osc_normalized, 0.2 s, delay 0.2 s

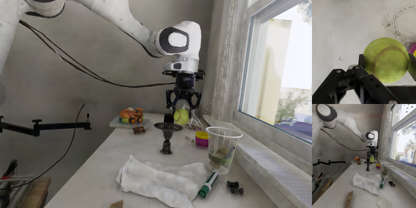R 631 101 99, 0 0 -100, 81 -58 0, 61. Camera 317 -586 240, 28 95 -14, 96 -27 8

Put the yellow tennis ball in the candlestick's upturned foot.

[-0.104, -0.131, 0.063, 0.003, 0.002, 0.148, 0.51]
